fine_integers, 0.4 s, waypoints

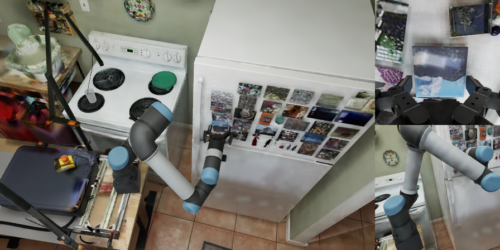R 541 46 389, 29 96 0, -93 29 -23, 85. Camera 326 -713 1481, 4 58 -81, 100 -6 0
54135,4578,38937,-11140,11885,8117,8491

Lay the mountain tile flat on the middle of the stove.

54049,4904,39031,-11151,11881,8114,6000
